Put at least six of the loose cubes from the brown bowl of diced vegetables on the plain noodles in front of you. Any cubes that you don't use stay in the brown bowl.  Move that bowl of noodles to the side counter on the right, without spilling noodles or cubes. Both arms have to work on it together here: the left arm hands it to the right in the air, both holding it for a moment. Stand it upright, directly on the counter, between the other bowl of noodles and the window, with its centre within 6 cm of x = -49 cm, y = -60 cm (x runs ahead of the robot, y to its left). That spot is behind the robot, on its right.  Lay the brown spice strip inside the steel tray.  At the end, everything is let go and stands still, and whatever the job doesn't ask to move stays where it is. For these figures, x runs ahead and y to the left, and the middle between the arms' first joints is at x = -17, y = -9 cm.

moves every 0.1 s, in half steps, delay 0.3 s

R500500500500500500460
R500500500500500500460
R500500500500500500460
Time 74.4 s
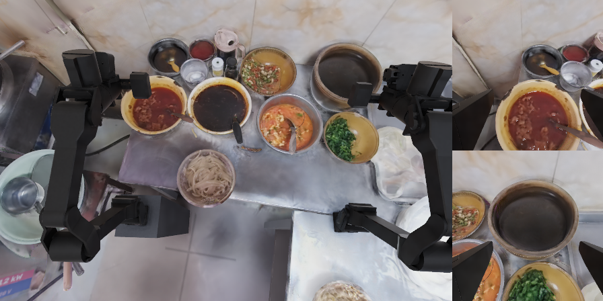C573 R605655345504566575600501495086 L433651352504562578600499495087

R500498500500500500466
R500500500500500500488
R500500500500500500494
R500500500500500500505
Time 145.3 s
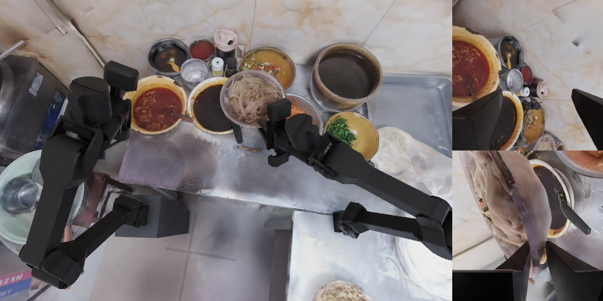C573 R527666323449557564509578438011 L444636334507553585537420547069

R597492545501528499490
R607492544501532499490
R615492539500534500490
R626492533500536500490
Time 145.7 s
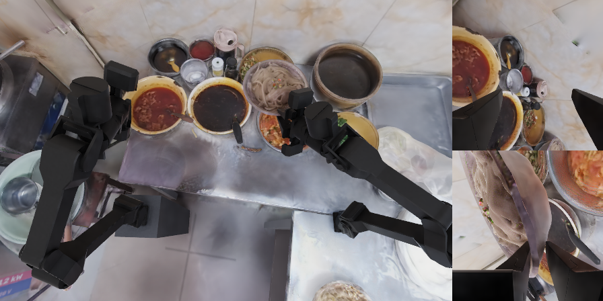C573 R543665332460557572499578437011 L444636334507553585537420547069

R635494525499538499490
R641494514499542499490
R647494503499544499490
R649494490501544499490
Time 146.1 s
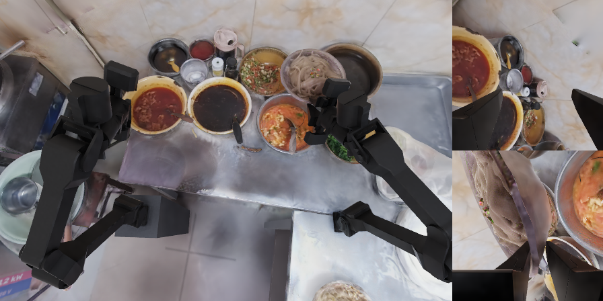C573 R567663340479557579484578440011 L444636334507553585537420547069

R650494476501546499490
R650498460499548499490
R643498447499550499490
R638500433499550499490
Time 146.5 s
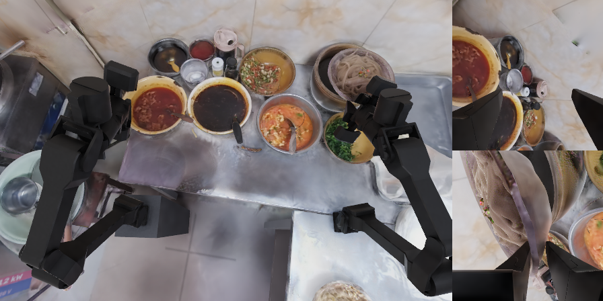C573 R596662340505557582467579448011 L444636334507553585537420547069

R629498419500550500490
R620498409500552500490
R609500397500552500490
R595504391499552499490
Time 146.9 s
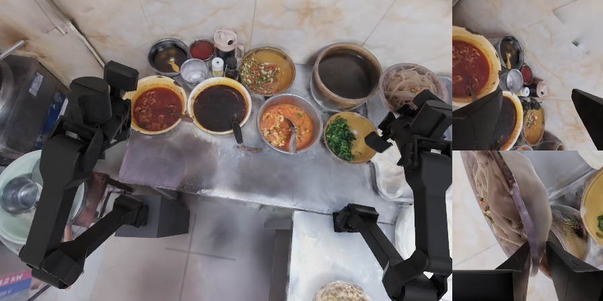C573 R625661329533557576452579462011 L444636334507553585537420547069

R583504383499554499490
R566506379497552500490
R552504375500552500490
R538508375500552500490
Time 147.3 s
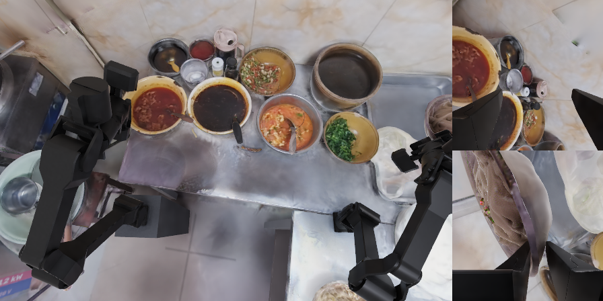C573 R647660308558556558442579482011 L444636334507553585537420547069

R525508378500552500490
R512508382497550500490
R499508385497550500490
R489510392499548501490
